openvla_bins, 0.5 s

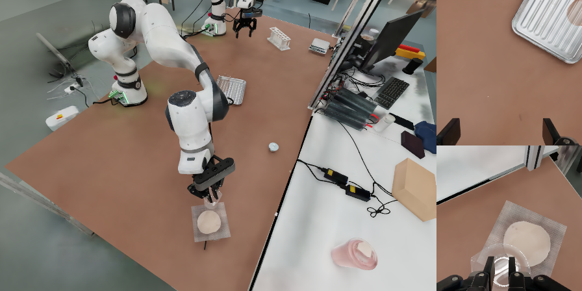R -21 173 667, 19 83 53, -82 43 -38, 20. L 163 -703 1296, -4 66 75, -95 21 -24, 87. Camera 853, 7 -59 -81

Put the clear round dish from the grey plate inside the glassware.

132 82 165 127 117 112 93 128 128 128 128 128 128 255
